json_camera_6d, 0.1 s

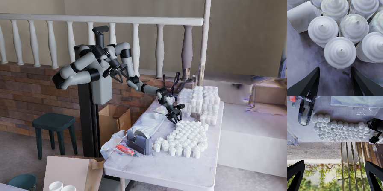R -116 -99 1605, 54 84 10, 34 -33 88, 89. L 244 190 1850, 46 88 -15, -68 24 -69, 47. Camera 830, 0 -94 -34
{"right": {"position": [-0.116, -0.099, 1.605], "rotation": [-0.770, 0.441, 0.460, 0.340, -0.327, 0.882], "gripper": 0.089}, "left": {"position": [0.244, 0.190, 1.850], "rotation": [0.571, -0.416, -0.708, -0.681, 0.242, -0.691], "gripper": 0.047}}

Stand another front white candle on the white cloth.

{"right": {"position": [-0.116, -0.099, 1.605], "rotation": [-0.770, 0.441, 0.460, 0.340, -0.327, 0.882], "gripper": 0.089}, "left": {"position": [0.257, 0.192, 1.837], "rotation": [0.561, -0.425, -0.710, -0.685, 0.243, -0.687], "gripper": 0.048}}
